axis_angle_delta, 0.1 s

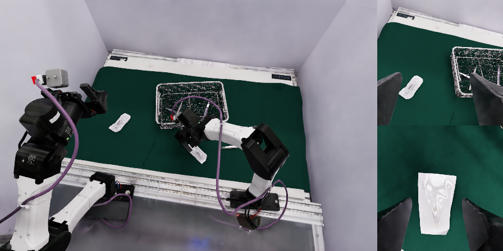R 233 -34 39, 23 27 -93, 75 -66 0, 62. L 219 288 409, 99 0 -16, 4 -98 20, 86. Camera -159 -41 932, 48 3 -88, 6 -100 0

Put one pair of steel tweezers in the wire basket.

right position: 0.8 -1.3 4.1; rotation: 0.51 -0.45 -0.73 2.7; gripper: 6.2
left position: 3.4 -1.9 -0.9; rotation: 0.17 0.84 -0.51 5.8
